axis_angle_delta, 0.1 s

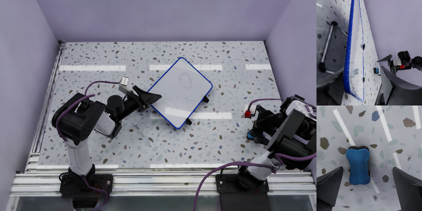R 209 -403 34, 19 39 -90, 92 -39 3, 88. L 329 35 115, 66 -75 -6, -23 -28 93, 56. Camera -185 28 969, 49 0 -87, 0 -100 0

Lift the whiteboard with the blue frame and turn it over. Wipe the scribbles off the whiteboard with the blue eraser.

right position: -1.2 0.4 -1.3; rotation: 0.00 0.99 0.15 2.9
left position: 0.3 0.0 -1.2; rotation: 0.42 0.82 0.40 2.4; gripper: 5.5
